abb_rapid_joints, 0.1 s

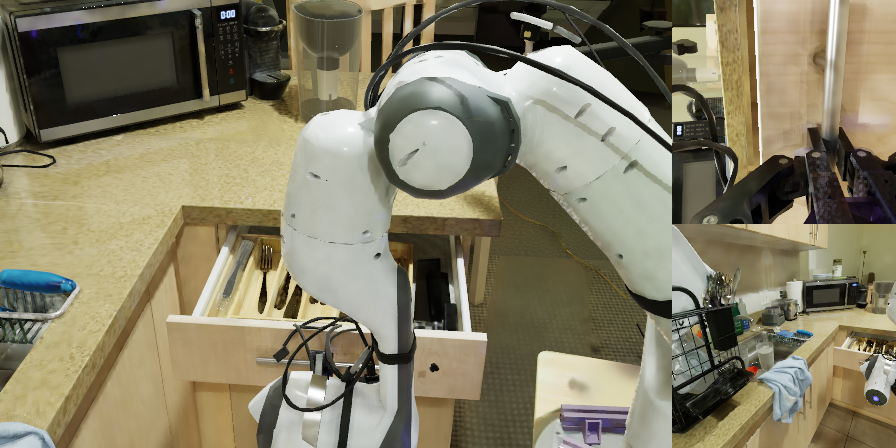R joints 0 47 6 -127 -94 96 84, 456 -201 -98, 15 -97 -16, -4 16 -99, 13. Camera 214 652 646, 22 -84 -49, -97 -26 0
MoveAbsJ [-0.1,46.5,6.0,-127.4,-94.3,95.8,83.6], vmax, fine, tool0;
g_MoveTo 12.7;

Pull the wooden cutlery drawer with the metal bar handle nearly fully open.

MoveAbsJ [2.5,45.9,8.7,-128.3,-90.6,93.9,84.9], vmax, fine, tool0;
g_MoveTo 0.0;
